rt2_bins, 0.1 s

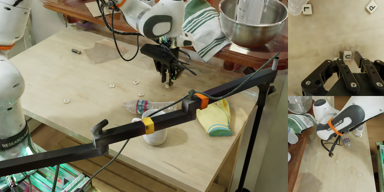R 587 -192 34, -1 1 -100, 9 100 1, 33. Camera -375 -796 811, 64 48 -60, 60 -80 0

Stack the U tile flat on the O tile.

0 128 128 135 128 128 128 157
